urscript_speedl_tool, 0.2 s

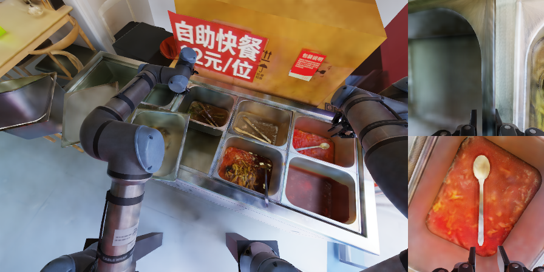R 612 703 363, -12 99 -1, 15 1 -99, 28. L -175 765 668, -33 94 12, 88 35 -33, 20. Camera 788, -1 90 45, 100 1 0

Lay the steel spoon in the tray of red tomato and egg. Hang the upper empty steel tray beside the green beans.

speedl(in_tool([-0.263, -0.024, -0.039, 0.16, -0.11, -0.53]), a=5) # right
rq_move(172) # right
speedl(in_tool([0.002, -0.004, -0.060, 0.00, 0.00, 0.00]), a=5) # left
rq_move(121) # left
